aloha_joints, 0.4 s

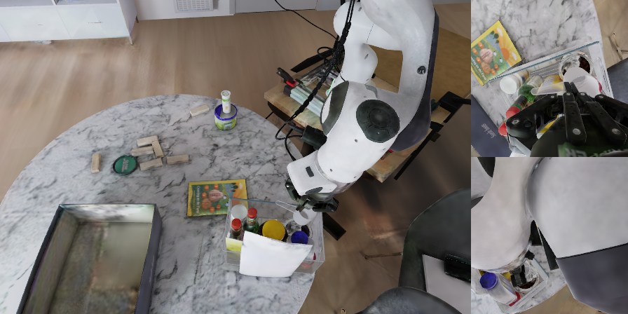R joints 18 17 8 -108 -16 125 14, 572 234 196, 5 -17 -98, -35 92 -18, 3. Camera 914 383 842, -39 -46 -80, -76 65 0
[0.310, 0.301, 0.148, -1.894, -0.284, 2.184, 0.240, 0.04]

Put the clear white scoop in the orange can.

[0.314, 0.393, 0.134, -1.928, -0.322, 2.312, 0.279, 0.00]
